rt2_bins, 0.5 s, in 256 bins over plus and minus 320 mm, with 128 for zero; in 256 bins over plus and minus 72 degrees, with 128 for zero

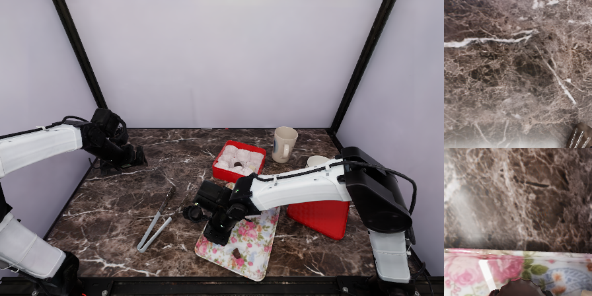R 151 39 31, 12 32 -94, 95 -32 1, 29. L 347 322 123, 39 -19 -90, 13 -96 26, 95. Camera -171 11 658, 76 0 -65, 0 -100 0

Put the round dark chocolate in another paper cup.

0 167 118 145 136 125 117 193 128 128 128 128 128 128 0
